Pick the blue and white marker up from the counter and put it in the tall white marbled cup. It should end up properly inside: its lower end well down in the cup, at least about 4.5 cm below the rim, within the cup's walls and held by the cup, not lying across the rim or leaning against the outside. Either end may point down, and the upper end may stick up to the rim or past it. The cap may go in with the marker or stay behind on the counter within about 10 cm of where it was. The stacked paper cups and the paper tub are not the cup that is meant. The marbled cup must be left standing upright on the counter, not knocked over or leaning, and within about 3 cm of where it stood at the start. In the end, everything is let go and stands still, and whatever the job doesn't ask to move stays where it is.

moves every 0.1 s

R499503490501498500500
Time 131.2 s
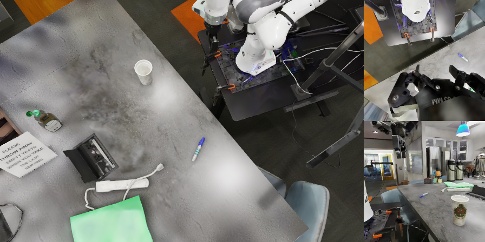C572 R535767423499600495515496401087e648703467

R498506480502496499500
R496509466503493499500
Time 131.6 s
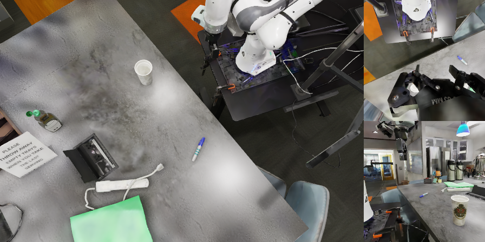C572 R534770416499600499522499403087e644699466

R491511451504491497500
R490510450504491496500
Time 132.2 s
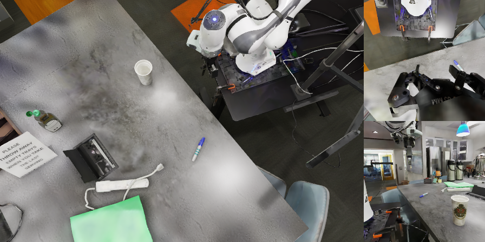C572 R532776400502600506535505406087e630690461

R491510450503491496500
R493507459502494497500
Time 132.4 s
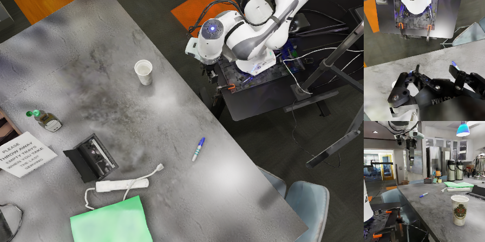C572 R532778393503600509541507409087e624687458

R492510458503494496500
R491511456503493496500
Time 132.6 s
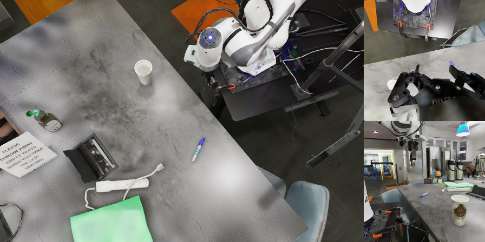C572 R531780388505599510544507410087e619685454

R490513451504491496500
R491510461503493497500
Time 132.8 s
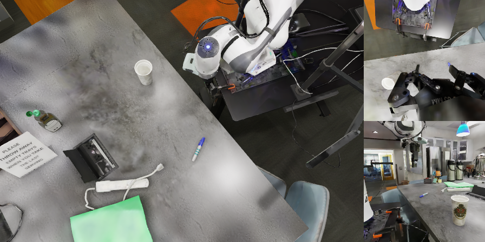C572 R531781384506599511547507412087e615684452

R490511461504493497500
R488512460505492497500
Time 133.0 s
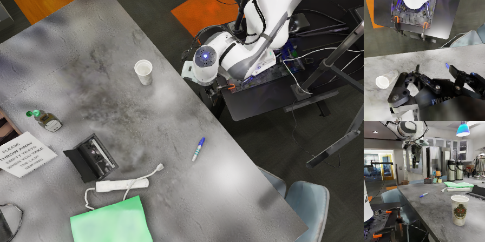C572 R531784378508599513551507414087e609683449

R487514455505490497500
R489511463504493498500
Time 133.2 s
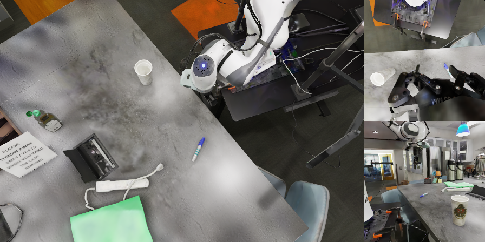C572 R530786372509598516556508418087e602682444

R489513462504493498500
R488515460505492498500
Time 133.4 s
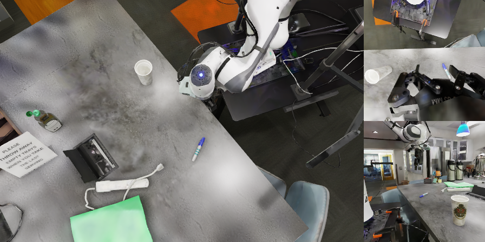C572 R529788368510598517559508419087e598682441

R487516455505491497500
R490512463504493498500
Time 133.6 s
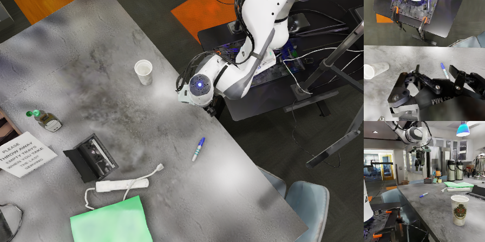C572 R528791362510597520564509423087e591683437

R490514463504493497500
R489516462505493496500
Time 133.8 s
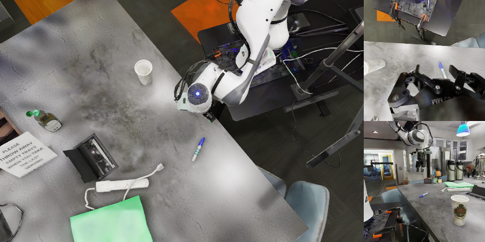C572 R528794357511597521567508426087e585684433

R489517458506492496500
R491512467505494497500
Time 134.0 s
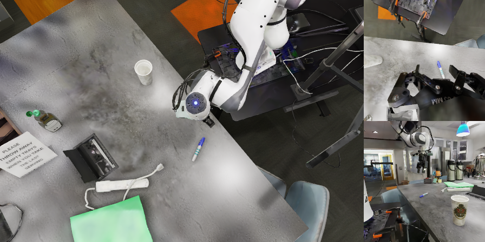C572 R527797351512597523570508429087e580686429

R492515466506494496500
R491516465506493496500
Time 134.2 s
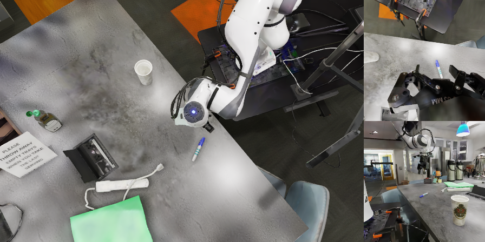C572 R526799348513596524572508431087e576688426

R491518461506492496500
R492513468505494497500
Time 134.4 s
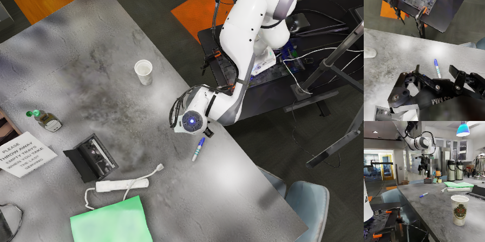C572 R526803342514595527576507435087e570692421

R492517467505494496500
R491519467506494496500
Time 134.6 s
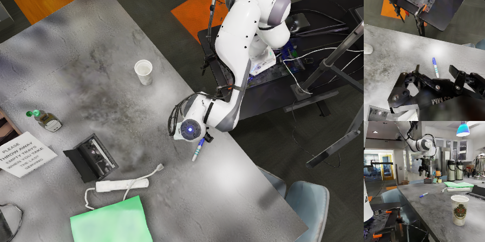C572 R525806338515595528578507437087e566695416

R490522462506492496500
R491516470505494497500
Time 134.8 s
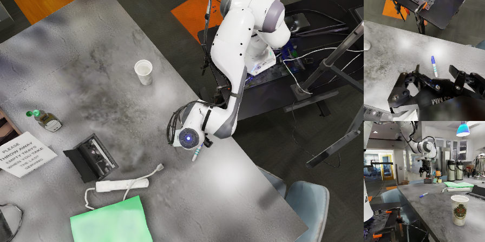C572 R525810333515594531580506440087e562699412

R491520469505494496500
R490522469505493496500
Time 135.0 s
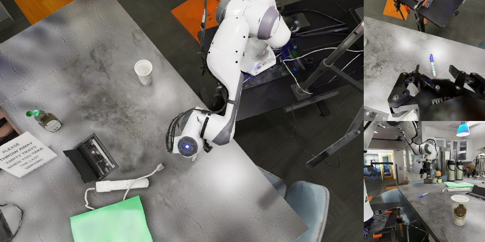C572 R525813329516593532581506442087e558704408

R489526466505492496500
R490520473504493497500
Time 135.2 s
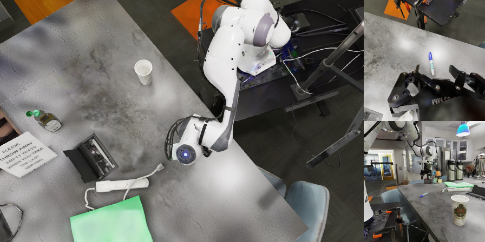C572 R524817324517592534583505445087e556709404

R491524475504493497500
R490527476504493496500
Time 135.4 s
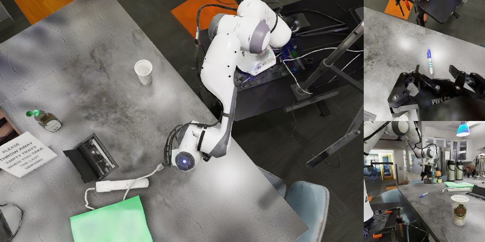C572 R524822321518592535585504447087e554714400

R490531474504493496500
R490524479503494497500
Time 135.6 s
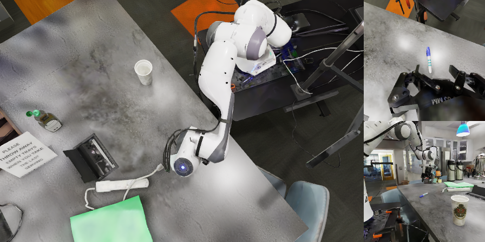C572 R524825319519591537586503449087e552718397

R491526484503494498500
R492524489503495498500
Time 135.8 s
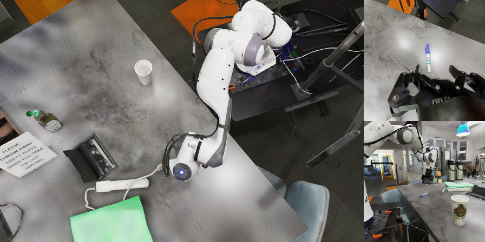C572 R524831316520590538587501451087e551725393

R492521491503495499500
R492518493503495499500
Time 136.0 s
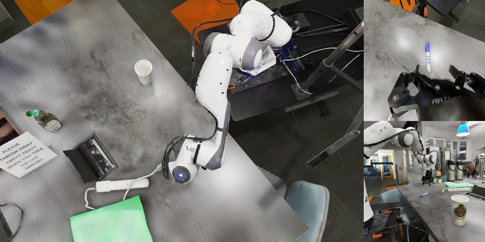C572 R524834315521590538588500452087e551728392

R493514494503495500500
R493511496503496500500
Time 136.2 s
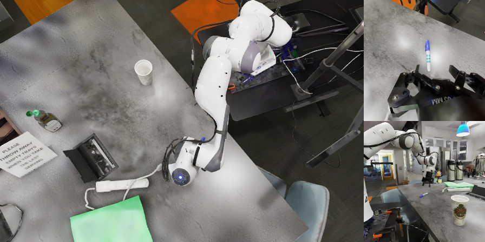C572 R524838314521590539588500453087e550731390

R493508498503496500500
R493506500502497500500
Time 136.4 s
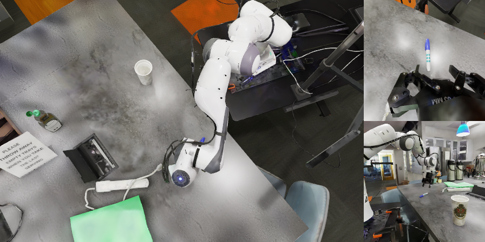C572 R524840313521589540589499454087e550733389

R493505501502497501500
R494504501502497501500
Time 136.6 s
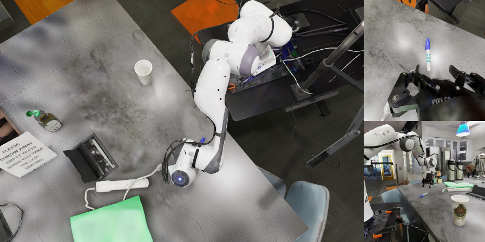C572 R524841313522589540589499454087e550734389

R494505501502496501500
R494503500502497501500
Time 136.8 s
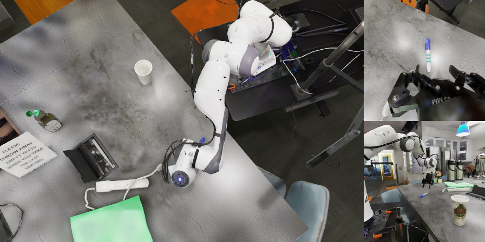C572 R524842314522589540589499455087e550735388

R493501499501497501500
R493499499501497502500
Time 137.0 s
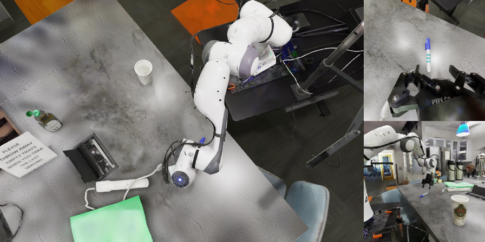C572 R524843314522589541589499455087e550735388

R493497499501497502500
R493496499501497502500
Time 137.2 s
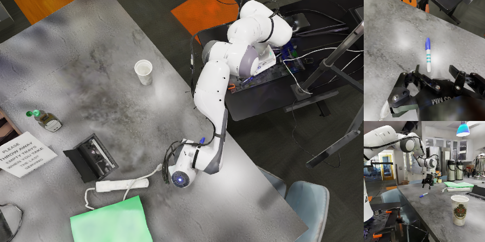C572 R524843314522589541589499455087e550735388

R493496499501498502500
R494497500
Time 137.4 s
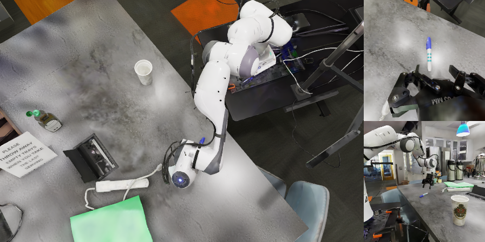C572 R523843313521589541590499456087e550736388

R496498501
R498499501
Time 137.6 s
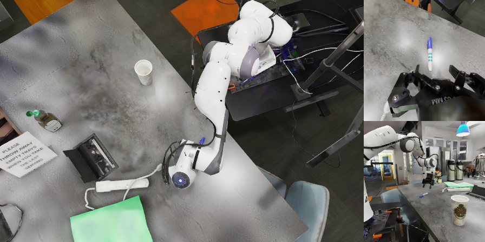C572 R522843313519589541590500457087e550736388

hold
hold
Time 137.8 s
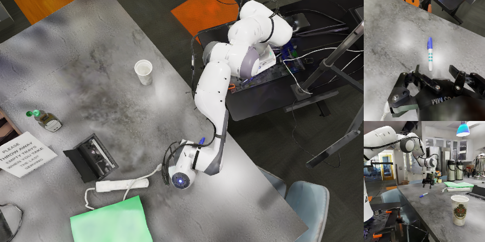C572 R522843314519589542590501457087e550736387

hold
hold
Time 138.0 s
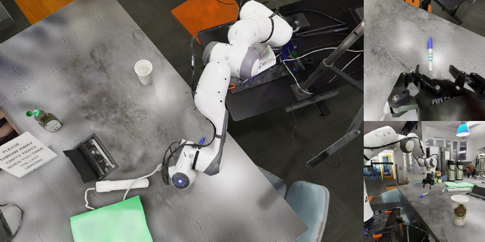C572 R522843314519589542590501457087e550736387

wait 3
R502506507
R503512513
R505522516
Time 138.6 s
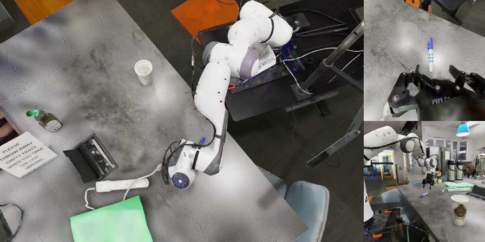C572 R523844315520588543590501457087e550736387

R505530517500500499500
R505531514
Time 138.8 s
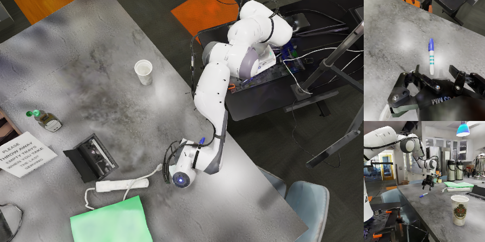C572 R523848317520587544590501457087e550737387

R504529510
R502522506
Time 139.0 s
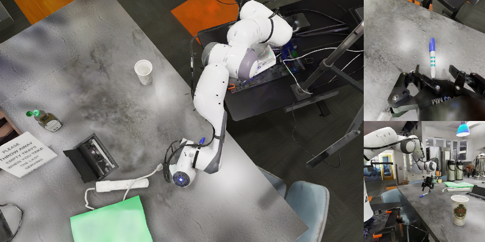C572 R524852319520587545590501457087e549738387

R501515503497500501500
R501509501497500501500
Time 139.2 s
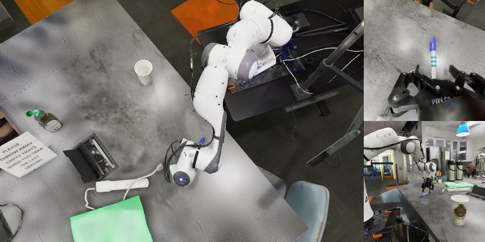C572 R524854319520587545590501457087e549739387

R501506501497500501500
R501505501497500500460
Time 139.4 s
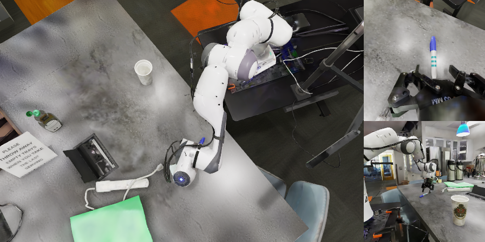C572 R524854319520587545591501458086e549739387

R501504501497500500460
R501504501497500500460
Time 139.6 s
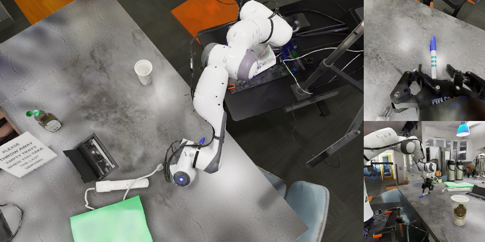C572 R524854319520587545591501458070e549739387

R501504501497501500460
R501504501497501500460
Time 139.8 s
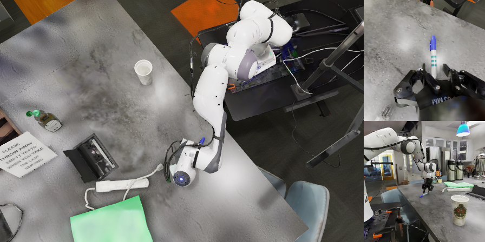C572 R524855319520587544591501458056e549739387

R501503502498501500460
R502500502499500500460
